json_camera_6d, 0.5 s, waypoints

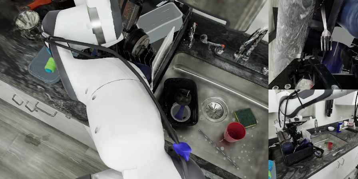R -84 -99 887, 7 47 88, 27 -86 44, 43. Camera 1000, 0 -40 -92
{"arm": {"position": [-0.084, -0.099, 0.887], "rotation": [-0.960, -0.205, 0.191, 0.270, -0.857, 0.439], "gripper": 0.043}}

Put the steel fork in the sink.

{"arm": {"position": [-0.091, -0.100, 0.893], "rotation": [-0.964, -0.193, 0.183, 0.256, -0.859, 0.443], "gripper": 0.043}}
